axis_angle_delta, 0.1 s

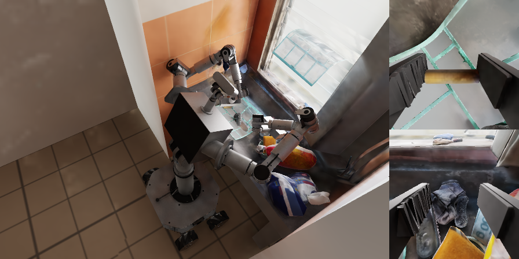R 440 -174 184, 85 1 -53, 1 -100 0, 58. L 334 239 18, 21 41 -89, 89 -46 0, 60. Camera -468 -623 1440, 28 47 -84, 86 -51 0

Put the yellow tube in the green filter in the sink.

right position: 0.0 0.0 0.0; rotation: 0.95 -0.32 0.08 0.1; gripper: 5.8
left position: -0.1 0.1 -0.2; rotation: 0.65 -0.52 0.56 0.5; gripper: 5.7
